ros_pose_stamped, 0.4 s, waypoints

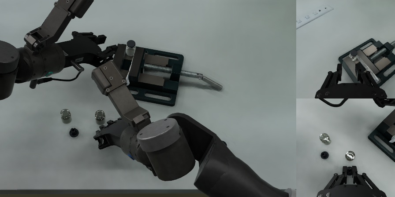R 509 56 24, 52 38 -76, 57 -82 -1, 11. L 668 61 88, 61 -61 -50, -71 -70 0, 29. Camera 155 8 735, 51 -4 -86, -1 -100 4
right_pose: {position: {x: 0.5092, y: 0.0558, z: 0.0237}, orientation: {x: -0.896, y: -0.280, z: -0.327, w: 0.109}}
right_gripper: {position: 0.0108}
left_pose: {position: {x: 0.6679, y: 0.0605, z: 0.0881}, orientation: {x: 0.799, y: -0.334, z: 0.461, w: 0.192}}
left_gripper: {position: 0.0285}

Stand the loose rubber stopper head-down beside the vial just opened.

right_pose: {position: {x: 0.5088, y: 0.0551, z: 0.0201}, orientation: {x: -0.896, y: -0.282, z: -0.327, w: 0.104}}
right_gripper: {position: 0.0291}
left_pose: {position: {x: 0.6693, y: 0.0597, z: 0.0918}, orientation: {x: 0.800, y: -0.332, z: 0.463, w: 0.188}}
left_gripper: {position: 0.0293}
